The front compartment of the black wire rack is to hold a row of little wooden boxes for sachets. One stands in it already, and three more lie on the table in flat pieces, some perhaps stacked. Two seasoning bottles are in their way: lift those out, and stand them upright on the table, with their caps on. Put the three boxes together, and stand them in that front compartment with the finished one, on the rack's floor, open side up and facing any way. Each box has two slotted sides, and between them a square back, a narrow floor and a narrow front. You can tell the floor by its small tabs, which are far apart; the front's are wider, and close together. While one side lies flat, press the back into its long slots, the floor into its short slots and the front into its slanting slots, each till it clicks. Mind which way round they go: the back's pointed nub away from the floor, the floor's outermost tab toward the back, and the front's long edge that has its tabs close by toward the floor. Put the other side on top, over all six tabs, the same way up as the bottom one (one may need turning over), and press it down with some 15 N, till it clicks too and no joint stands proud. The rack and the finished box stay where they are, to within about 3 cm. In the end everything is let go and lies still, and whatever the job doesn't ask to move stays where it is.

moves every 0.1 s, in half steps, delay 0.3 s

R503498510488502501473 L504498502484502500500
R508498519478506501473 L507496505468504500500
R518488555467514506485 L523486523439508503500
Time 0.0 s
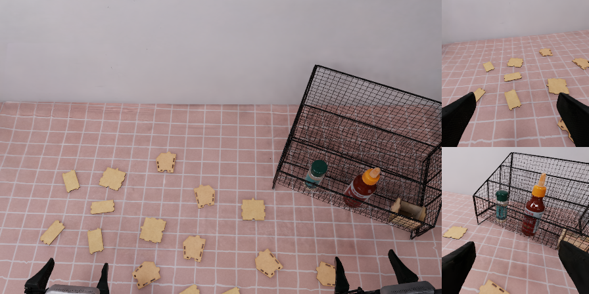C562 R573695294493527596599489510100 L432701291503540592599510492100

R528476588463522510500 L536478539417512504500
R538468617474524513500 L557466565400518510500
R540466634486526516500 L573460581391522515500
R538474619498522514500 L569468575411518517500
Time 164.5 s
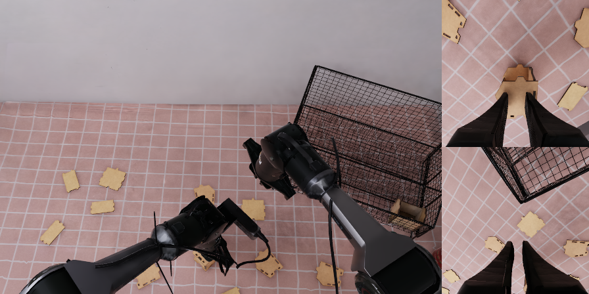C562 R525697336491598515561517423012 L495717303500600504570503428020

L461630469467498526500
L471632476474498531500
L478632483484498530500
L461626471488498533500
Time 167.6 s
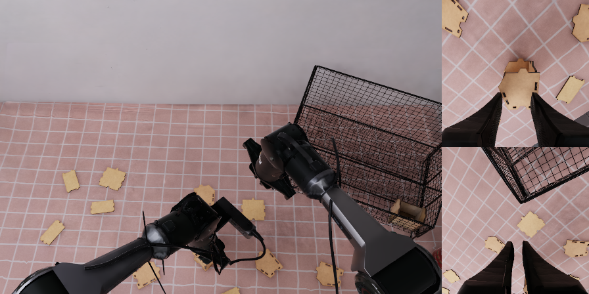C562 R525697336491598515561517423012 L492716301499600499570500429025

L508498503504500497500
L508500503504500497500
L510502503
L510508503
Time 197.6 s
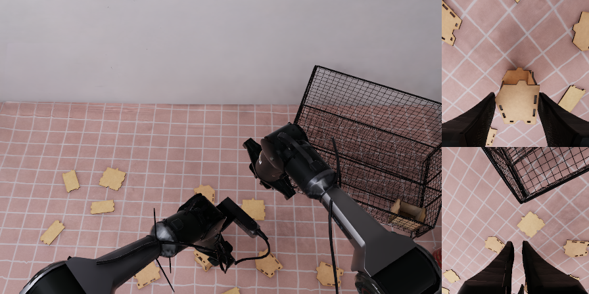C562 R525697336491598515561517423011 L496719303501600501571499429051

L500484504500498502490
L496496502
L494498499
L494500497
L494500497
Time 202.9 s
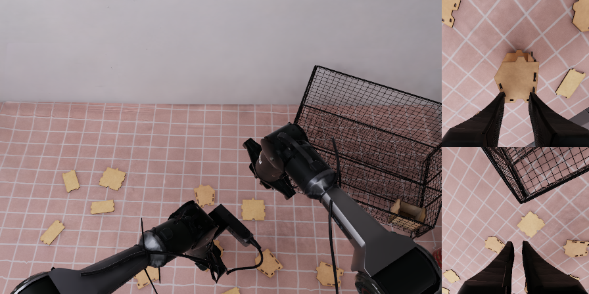C562 R525697336491598515561517423011 L491716298499600499570500428029

L502584500497500506500
L502608502495500509500
L503626504497500510500
L507638507496500514500
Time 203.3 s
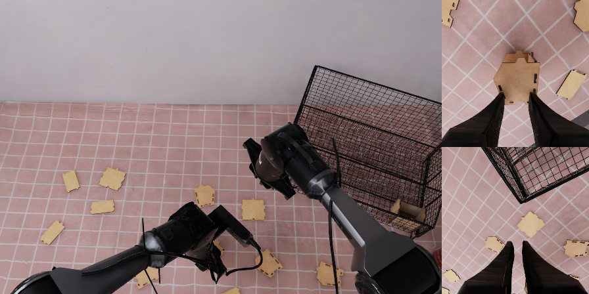C562 R525697336491598515561517423011 L491717298499600500570500428029

L509656509498498518500
L498656502499498512500
L487656492497498506500
L485654492496498502500
L481652490492500501500
L489654495487498505500
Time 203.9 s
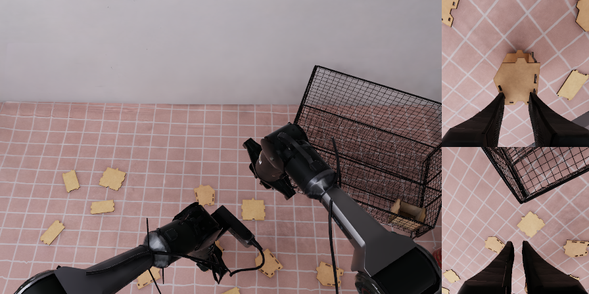C562 R525697336491598515561517423011 L492717298498600501570502429029

L494656499485498508500
L502658502488500517500
L507660507493500521500
L505662507496498518500
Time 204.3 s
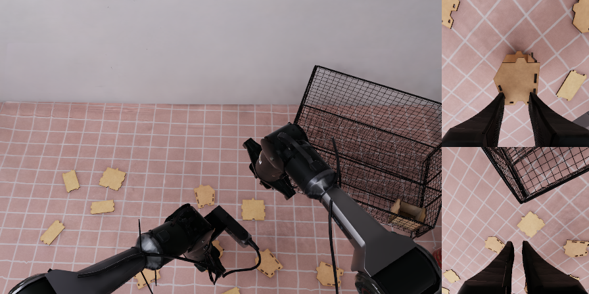C562 R525697336491598515561517423011 L491718298502600500570499428029

L503662504496498514500
L496658502495498505500
L490656497494498501500
L485654492498500502500
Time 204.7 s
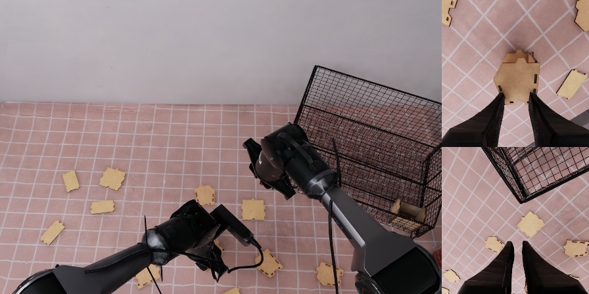C562 R525697336491598515561517423011 L491717298498600498570500429029

L482652486499500506500
L491656491498500514500
L498658500495500522500
L500660500495500522500
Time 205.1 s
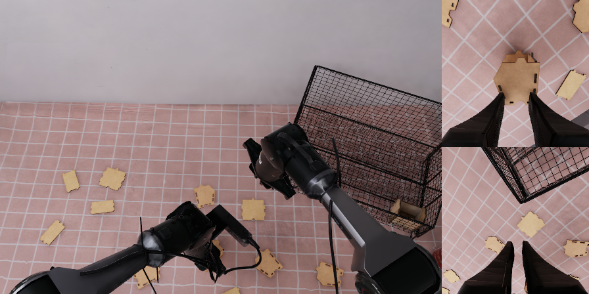C562 R525697336491598515561517423011 L491718298502600500570498429029

L502660502494498519500
L492646497495498509500
L483634490496498503500
L493578495498500498500
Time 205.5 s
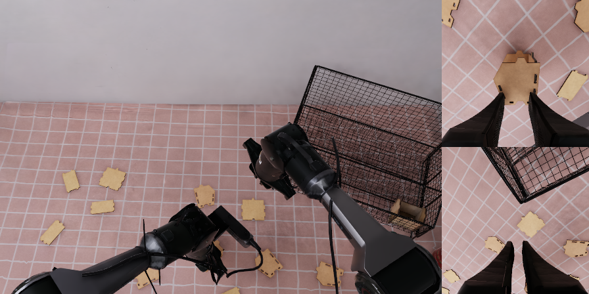C562 R525697336491598515561517423011 L491718298498600501570502429029

L504522502498500498500
L506494503496500500500
L507470505
L507480509496500503500
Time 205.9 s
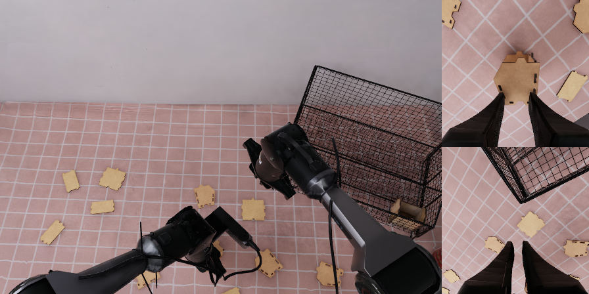C562 R525697336491598515561517423011 L491718298501600502570501429029

L508482517
L508494519
L506502519500500500500
L506504513500500500540
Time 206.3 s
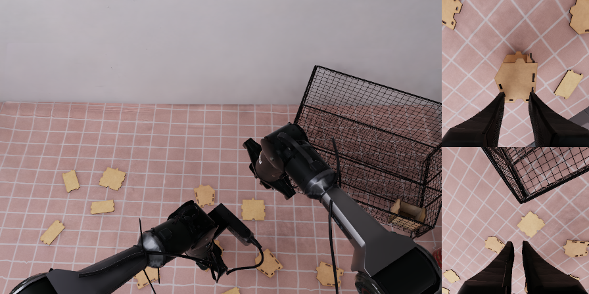C562 R525697336491598515561517423011 L492714299500600500570500429029

L505504509500500500540
L505502507500500498526
L505504507500500500506
L505504507
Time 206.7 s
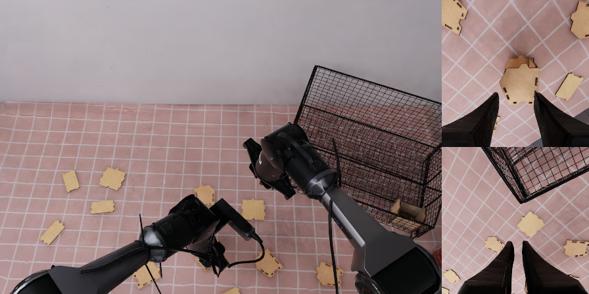C562 R525697336491598515561517423011 L493714301500600500570500429062

L505504505
L503502504
hold
hold
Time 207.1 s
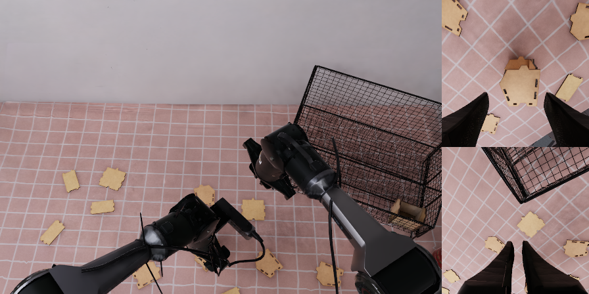C562 R525697336491598515561517423011 L493715301500600500570500429068

hold
hold
hold
L504502502500502500508
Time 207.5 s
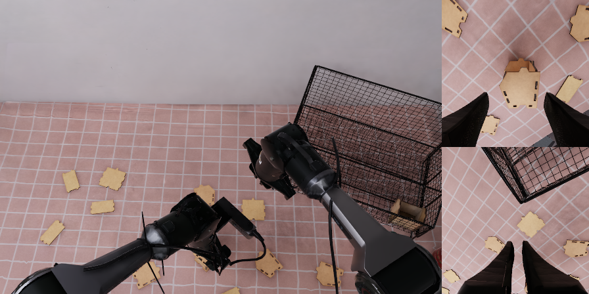C562 R525697336491598515561517423011 L493715301501600500570500429068

L508504503502502500508
L513512508502500500505
L517516510
L517530508
L513542506
L511550505
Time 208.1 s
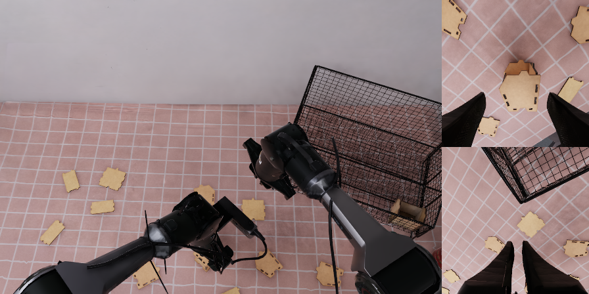C562 R525697336491598515561517423011 L494716302500600499570500429076

L506556503
L504558498
L502556498
L502546498
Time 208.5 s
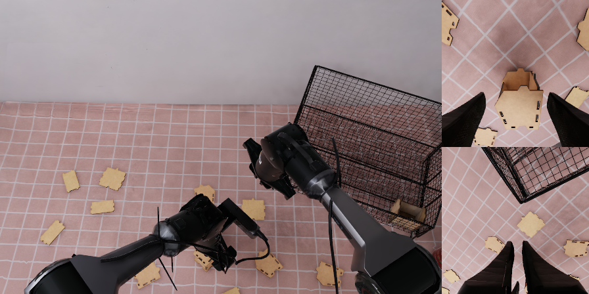C562 R525697336491598515561517423011 L496722303500600499570500429076

L502538498
L504526498
L504520498
L502512496
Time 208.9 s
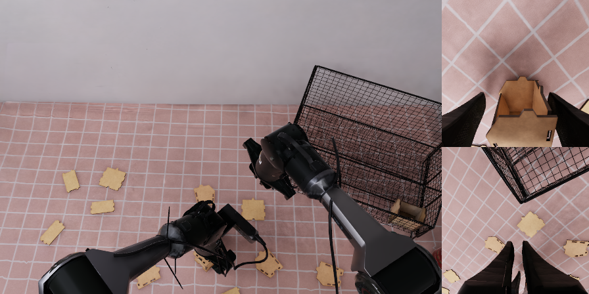C562 R525697336491598515561517423011 L495731303499600500570500429076

L502508496
L501506494
L501504494
L502504496
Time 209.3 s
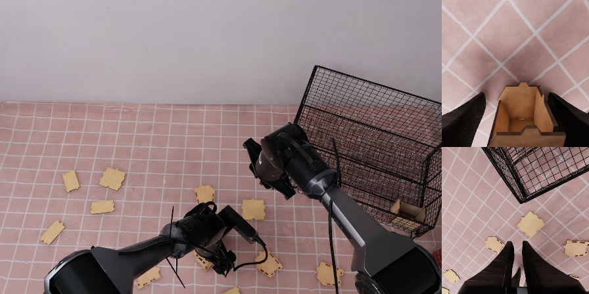C562 R525697336491598515561517423011 L496732304499600500570500429076

L502504496
L502504496500502498466
L502504496500502498466
L498504498500500500479
L494502501500500502491
L494502501500500502491
